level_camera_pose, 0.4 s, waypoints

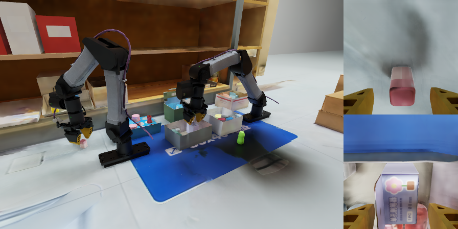R 107 374 791, -5 99 13, 84 -2 54, 46. L -397 408 677, 1 100 0, 27 0 96, 49. Camera 449, 0 39 92, 100 0 0
R527593448495599513584498554046 L401602419501600500527500596049

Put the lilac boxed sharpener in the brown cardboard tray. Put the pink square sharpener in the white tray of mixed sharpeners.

R527598448494599512584499554046 L401605419501600500528499596040
